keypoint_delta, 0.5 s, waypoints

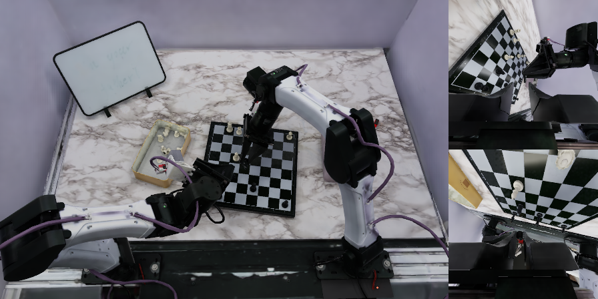R 65 844 440, -36 88 -31, 93 32 -19, 17. L 7 818 386, 29 39 88, 42 -87 25, 37. Camera 953, 1 88 48, 100 -1 0

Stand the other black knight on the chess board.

R480495498502499506468489507 L500500500502496501498504499
